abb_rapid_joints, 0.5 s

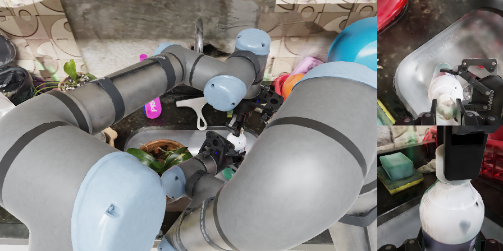R joints -35 -121 -128 -33 29 103, 547 -160 152, 66 -58 -47, -66 -75 0, 60. L joints -120 -123 -76 -70 90 94, 545 -160 254, 0 0 -100, -83 56 0, 28. Camera -2 -45 948, 63 4 -78, 3 -100 -3
T_ROB_R: MoveAbsJ [-34.8,-120.6,-128.0,-33.3,28.9,103.2], vmax, fine, tool0;
T_ROB_R: g_MoveTo 59.6;
T_ROB_L: MoveAbsJ [-120.0,-123.4,-76.2,-70.2,90.1,94.0], vmax, fine, tool0;
T_ROB_L: g_MoveTo 27.8;

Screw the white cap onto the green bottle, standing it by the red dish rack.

T_ROB_R: MoveAbsJ [-34.8,-120.6,-128.0,-33.2,29.0,103.2], vmax, fine, tool0;
T_ROB_R: g_MoveTo 19.8;
T_ROB_L: MoveAbsJ [-119.9,-123.8,-76.3,-69.9,89.9,136.8], vmax, fine, tool0;
T_ROB_L: g_MoveTo 0.5;
